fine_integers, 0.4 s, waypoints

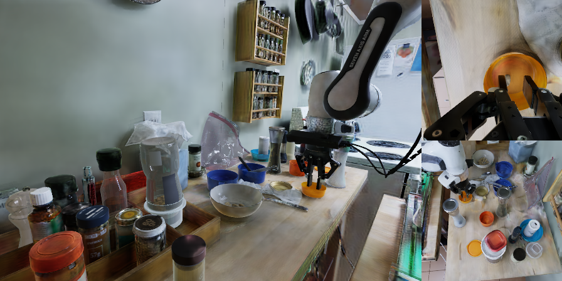R 307 18 37, -1 1 -100, 100 -8 -1, 26. Camera 97 734 314, 67 -71 -21, -73 -69 2
30673,1787,3695,-22972,-21240,37,2566

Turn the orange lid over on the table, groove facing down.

35350,-5764,13572,-26898,-15659,-732,3425
